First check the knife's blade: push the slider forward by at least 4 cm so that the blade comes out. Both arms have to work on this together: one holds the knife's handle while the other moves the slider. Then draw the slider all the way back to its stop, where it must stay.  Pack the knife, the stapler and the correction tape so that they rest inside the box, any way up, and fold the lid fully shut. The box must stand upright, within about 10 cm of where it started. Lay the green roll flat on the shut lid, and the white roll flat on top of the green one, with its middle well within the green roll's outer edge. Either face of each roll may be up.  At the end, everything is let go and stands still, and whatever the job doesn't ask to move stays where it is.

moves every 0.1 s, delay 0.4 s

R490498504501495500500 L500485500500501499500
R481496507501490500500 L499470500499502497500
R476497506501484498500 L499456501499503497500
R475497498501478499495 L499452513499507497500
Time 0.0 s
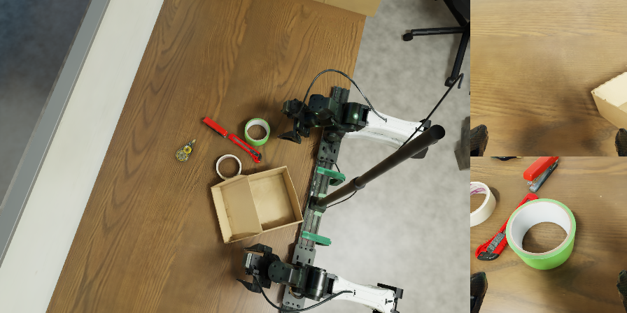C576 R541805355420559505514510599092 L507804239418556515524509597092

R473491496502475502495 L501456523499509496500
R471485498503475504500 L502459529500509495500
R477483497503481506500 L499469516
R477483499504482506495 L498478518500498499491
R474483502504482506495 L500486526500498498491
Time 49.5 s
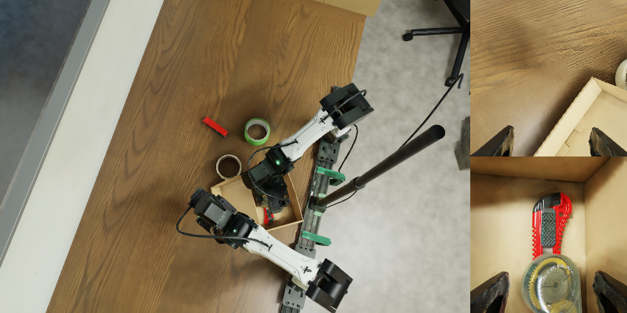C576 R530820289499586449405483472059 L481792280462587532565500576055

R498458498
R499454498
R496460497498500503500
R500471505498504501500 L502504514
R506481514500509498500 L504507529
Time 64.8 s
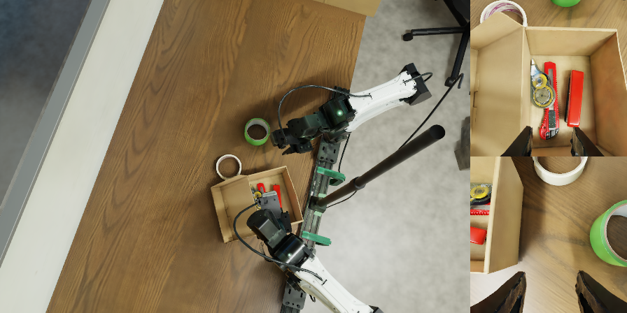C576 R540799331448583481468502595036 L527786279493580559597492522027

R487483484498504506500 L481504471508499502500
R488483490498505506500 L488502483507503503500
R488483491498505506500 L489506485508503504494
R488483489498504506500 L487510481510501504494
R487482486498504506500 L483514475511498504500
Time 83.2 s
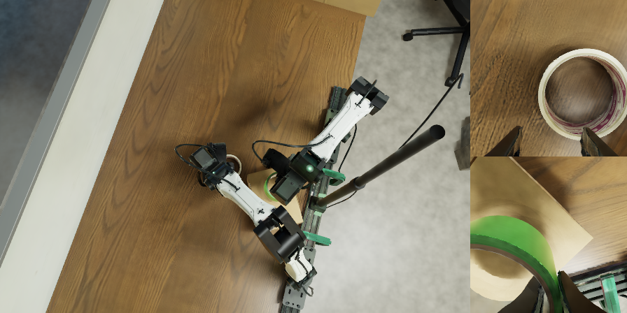C576 R542791306487598513553496585010 L489814315500595531600498506043

R496491484497502504490 L491489514506503502500
R496491486496502504490 L491488515506503502500
R497490489496501504490 L491487515506503502500
R496489491496501505490 L491486514507503503500
R496489491497501504490 L491486514507503503500
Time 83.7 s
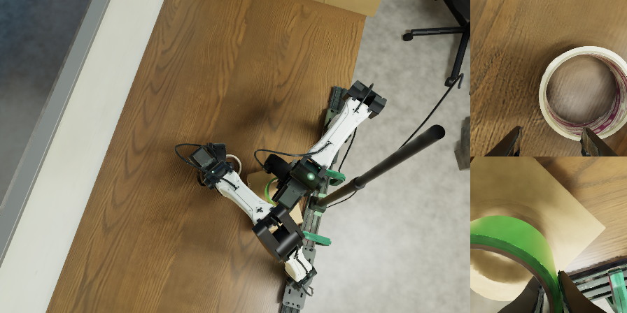C576 R542792303487598514554495584010 L489815315500596529600498506043

R496489491497501504490 L492486514507503503500
R496489492497501504490 L493487513506502502500
R497492495498501503490 L496491509505502501500
R498495498 L499495506503501500500
R499497499 L501498503
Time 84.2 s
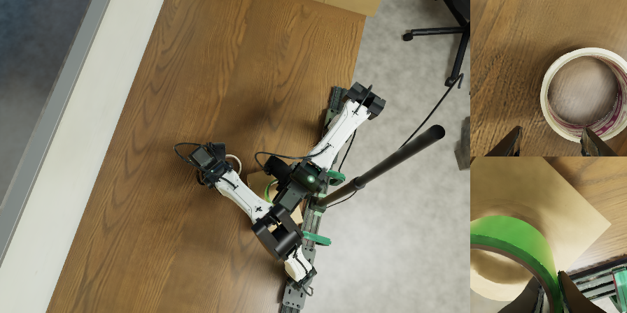C576 R542792301487598514555496583010 L488815316500596529600498505043

R500498499 L501499502
hold
hold
hold
hold
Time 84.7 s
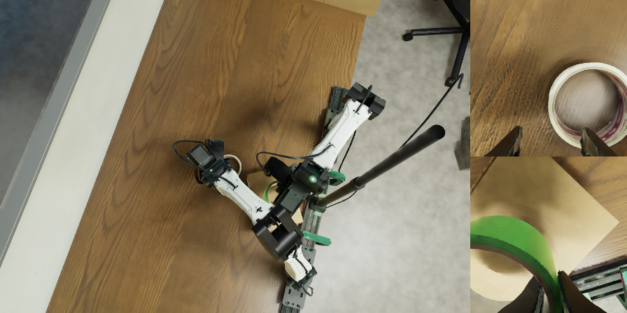C576 R541790299484598512556499583010 L487812318499594533600500503043

R501511503501499499490 L503514502499500499500
R503522505502499498490 L505529504498501498500
R505523507503500498490 L508530501497501497500
R506523510504500497490 L510536497496500496500
R504521507503500498490 L511537498496500496500
R504517507503499498490 L511536498496500496500
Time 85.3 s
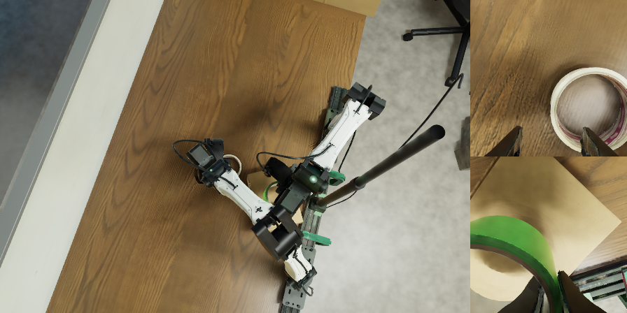C576 R541790299483598511556501583010 L486813320498594535600501503043

R505513507503500498490 L514535495496500496500
R504510507503500498490 L514524495496500496500
R504509506503500498490 L513516495496500496500
R504509506503500498490 L512512495497500497500
R504509506503500498490 L512510496497500497500
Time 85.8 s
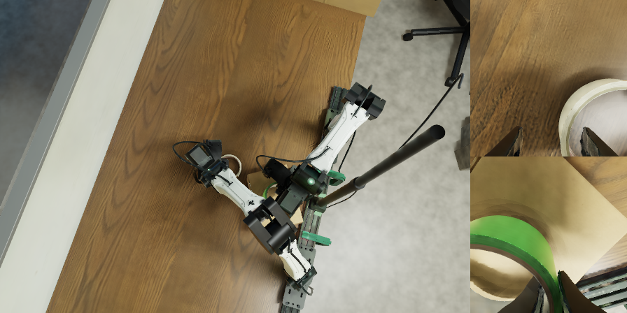C576 R541796299484598511556500583010 L484824322498594535600501503043

R503508505502500498522 L512510495497500497460
R502505503501499499523 L512510495497500497460
R501503502501500499516 L510509496497500497481
R501502501 L508508496498499498492
L508507496498499498492
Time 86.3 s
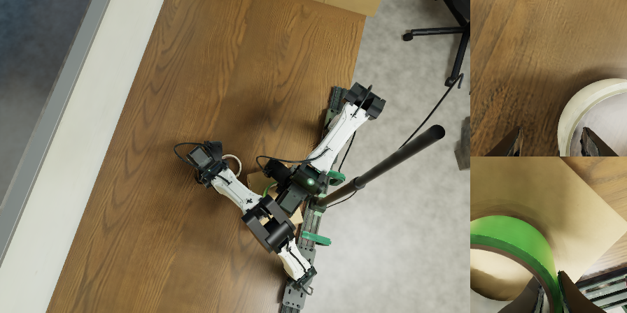C576 R542797300485598513556498583015 L485826321499594535600500503019

L508507496497500498492
L508507496497500498492
L507507496497500498492
L507507496497500498492
L507507496497500498492
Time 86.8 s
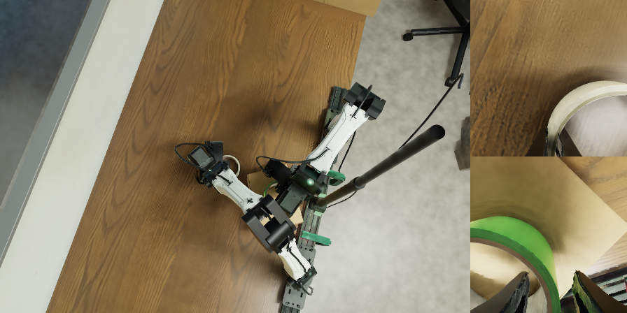C576 R542798301485598513556497583031 L485826321499594535600500503008

L507507496498500498492
L507507496498501498492
L507507496497501498492
L507507496497501498492
L502493494498500499492
L495479492499499500492
L490466491500499501492
L485463496503499503492
R498487498498500502500 L479444494506499506492
R496475497495500503500 L474424489507499508492
R495475495495500504500 L471426495510500510492
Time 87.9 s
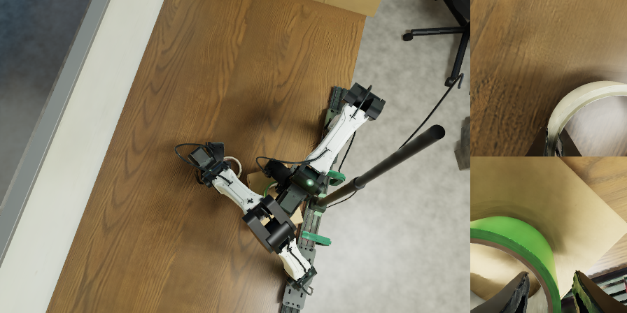C576 R542798301485598514556497583031 L488826319502595531600497504008

R494467494491499506500 L475420495512501512492
R496461497490498507500 L488421486509501509492
R497453500488498508500 L503423476506501506492
R497450501487497509500 L509424475507501507492
R498464515491498506500 L512433482508502508492
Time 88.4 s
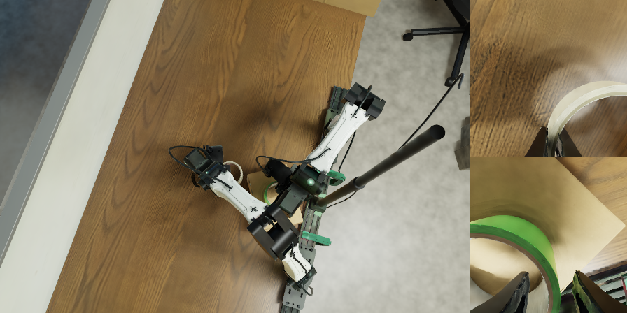C576 R542795300485598513556497583031 L487813313504596528600494505008

R498478529495499503500 L514446487508502507492
R500488539498499501500 L517458488506502505492
R503495531 L511469491505501504492
R500496531501495501500 L513472493505501505492
R497496534501494502500 L519473492505501505492
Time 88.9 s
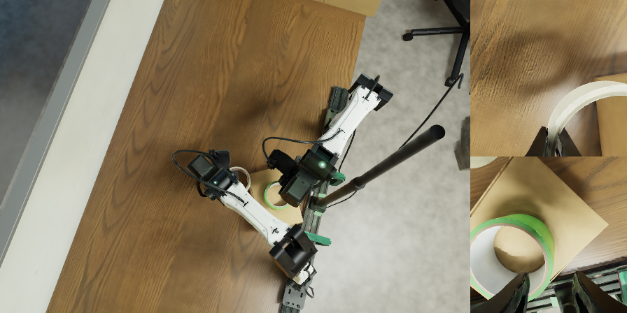C576 R541783303478597504554509584031 L494794303504596528600494505008

R495496539502494503500 L523472490505500504492
R493495541503493504500 L523473490505499505492
R491496541504492505500 L522476490505498505492
R489497540504491505500 L522480490504498504492
R488497540505490506500 L520483490504498504492
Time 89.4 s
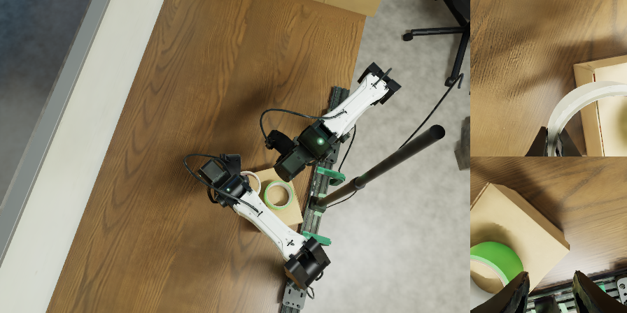C576 R540782318477597506555507583031 L503789299505596528600494502008

R488497541506490506500 L520485491504498504492
R489497540506489506500 L519486491503498505492
R489496540506489506500 L516486493504497505492
R490497539506489505500 L513486493504497506492
R491497535505489504500 L510487494504497505492
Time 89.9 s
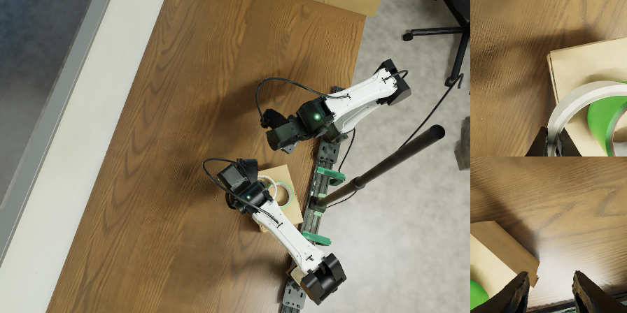C576 R535782335473596510552506585031 L514786295506595529600493501008

R495497522503490503500 L504486497504497506492
R495498516502490503500 L501486498504497506492
R495498514502491503500 L500487498504497506492
R495498515501493503500 L500487498504497505492
R496498512501494503500 L499486499505497505492
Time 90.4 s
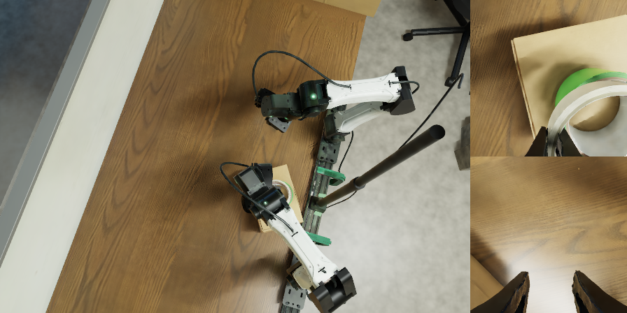C576 R530782354467593515546502589031 L525786292506596529600493501008

R496499509500494502500 L498486499505498505492
R497499507500495502500 L498486499505498506492
R497499506500496502500 L497487500504498506492
R497500506499496502500 L497487500504498506492
R497501506499497502500 L496487500505498505492
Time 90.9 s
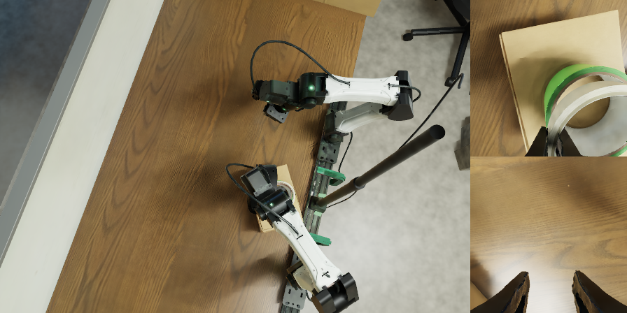C576 R528783360464592516541500591031 L528786291506596528600493502008

R497501505499497501500 L495487500505498505492
R498501502499497501500 L494486501505498506492
R498500500499497501500 L494486502505499506492
R498499499 L493486501505499505492
R499499498 L492486501505499505492
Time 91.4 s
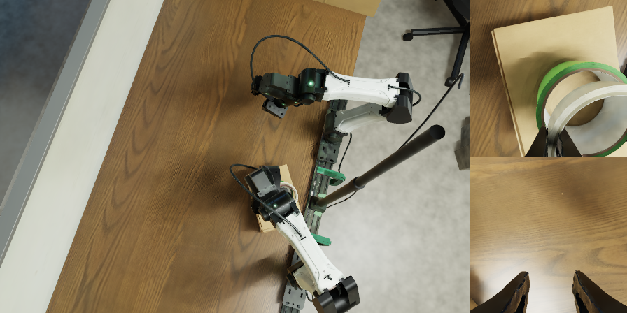C576 R527783364463591517540499592031 L529787290506596528600493502008

R499499498 L492486501505498505492
R498499498 L493488502504498505492
R499499499 L494491502503499504492
L495494502502499502492
L496494502
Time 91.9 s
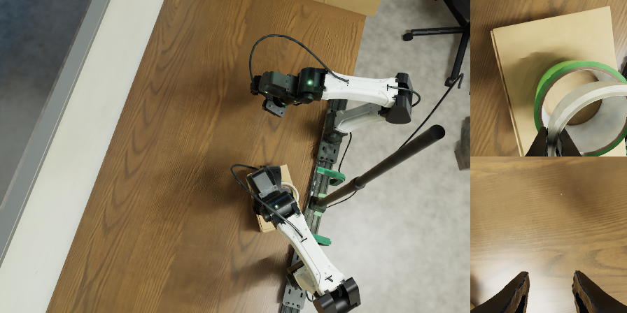C576 R527783364463591517538499592031 L530786290505596529600494502008

L497495503
L498496502
L499498501
hold
hold
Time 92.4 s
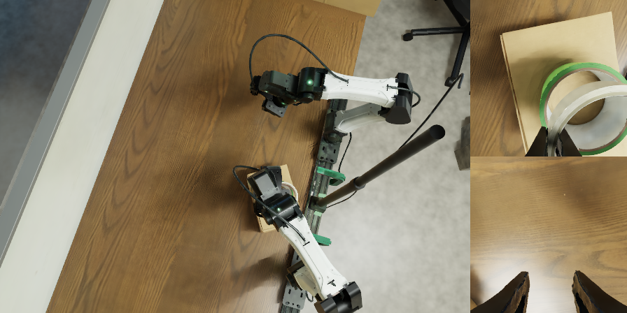C576 R526783364462591515537500593031 L529784290502595531600497502008

hold
hold
hold
hold
L500510505
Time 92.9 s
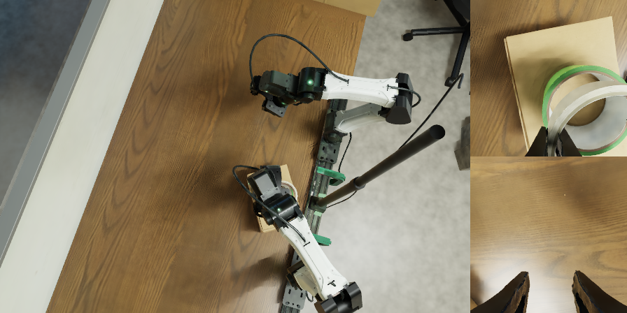C576 R526783364462591515537500593031 L528783291501595532600498503008

L499520509500500501492
L501526506
L504533497494500498492
L506527495494501497492
L507521495494501497492
L507516496495501498492
L506515496495501498492
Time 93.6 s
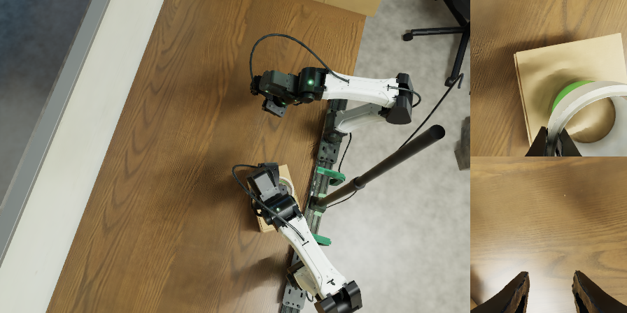C576 R526783364462591515537500593031 L526786294498593537600501504008

L506515496495502498492
L507515496495502498492
L504508498497501499524
L500500500500500500524
L499491502501500500517
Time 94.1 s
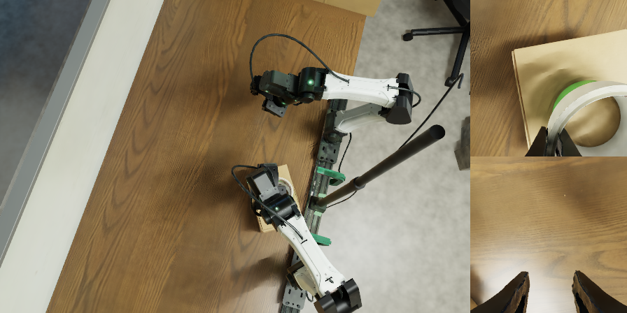C576 R526783364462591515537500593031 L526787294498593536600500504008

L499482504
L499473504
L498467505
L491461491504495502500
L483456477505490502500
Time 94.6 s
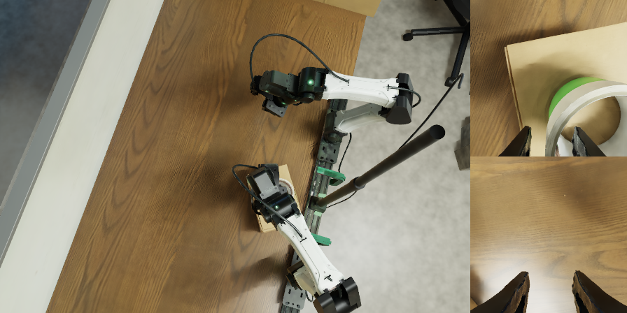C576 R526783364462591515537500593031 L527788293500594533600499503031

L478467467505486502500
L478478465505486502500
L483491465503488501500
L489498471501492499500
L493500474501494498500
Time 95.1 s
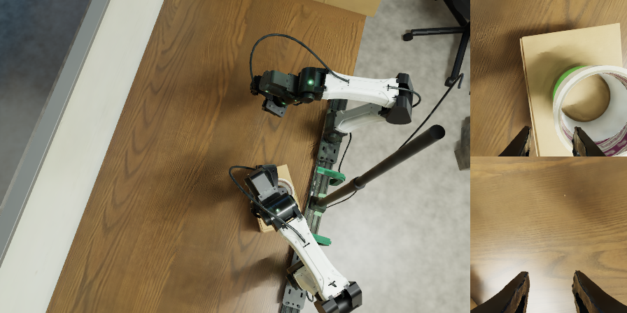C576 R526783364462591515537500593031 L524778289497595532599499511031

L494499479502496499500
L495498481502497499500
L497497484502498499500
L498498487502499499500
L500498490502499500500
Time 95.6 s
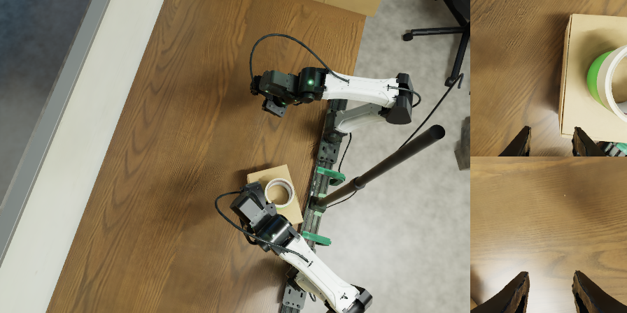C576 R526783364462591515537500593031 L516775276489594533595501530031

L501498491
L501498491502500499500
L500498491502500499500
L501498492502500499500
L503498494
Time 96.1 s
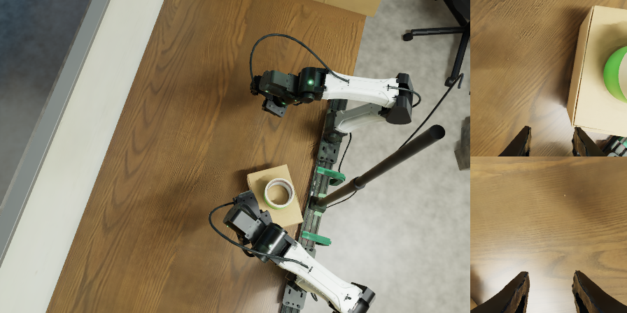C576 R526783364462591515537500593031 L512774271486593533593501536031

L504498496
L505498498
L505499499
L505499499
L505499499
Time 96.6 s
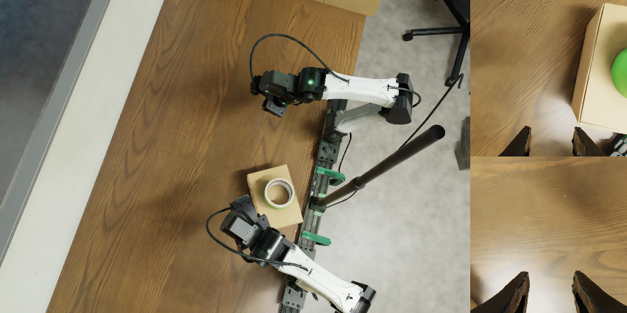C576 R526783364462591515537500593031 L511774268485593533592501539031

L504498499
L503499499
hold
hold
hold
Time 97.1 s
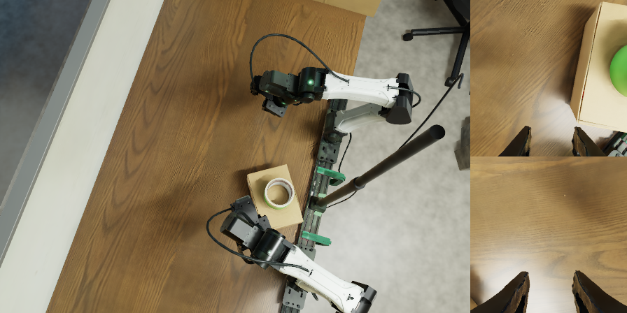C576 R526783364462591515537500593031 L511774268486593534593500538031

hold
hold
hold
hold
hold
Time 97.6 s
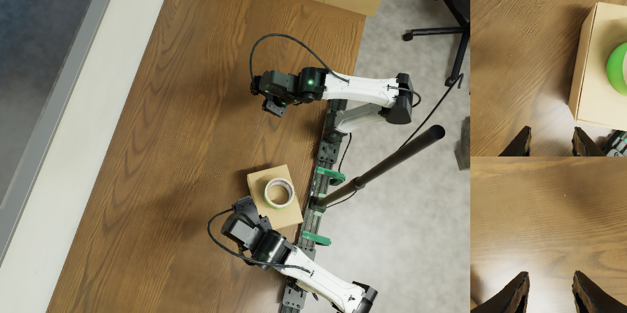C576 R526783364462591515537500593031 L512774268487593535593500537031

hold
hold
hold
hold
hold
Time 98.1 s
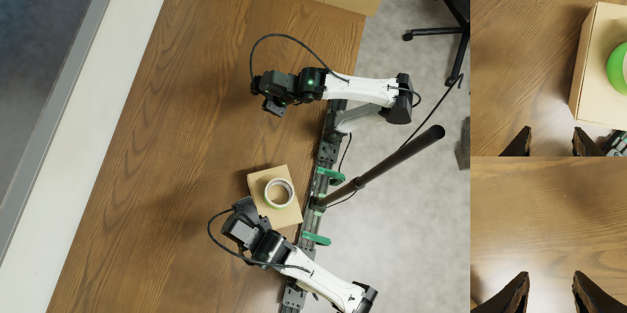C576 R526783364462591515537500593031 L512774268487593535593500537031

hold
hold
hold
hold
hold
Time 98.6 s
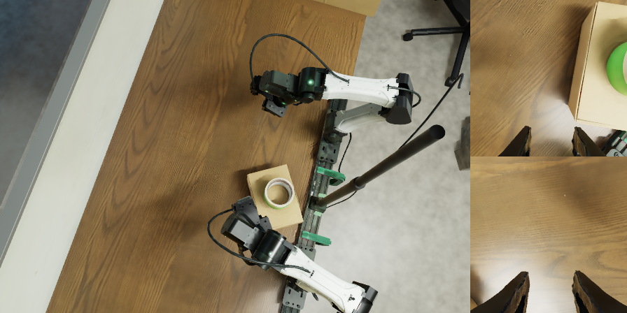C576 R526783364462591515537500593031 L512774268487593535593500537031

done
